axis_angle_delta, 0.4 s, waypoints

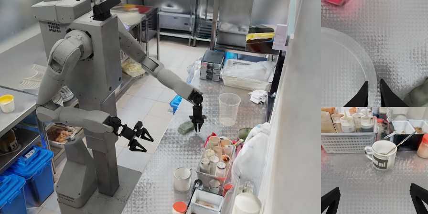R 447 -247 181, 93 0 -36, 0 -100 0, 89. L 608 166 21, 15 -30 -94, -90 -44 -1, 16. Camera 978 -1419 1302, -30 77 -56, 93 37 0

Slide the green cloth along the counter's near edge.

right position: -0.1 0.0 -0.2
left position: -0.1 -0.1 1.5; rotation: -0.04 0.01 -1.00 6.5; gripper: 8.9
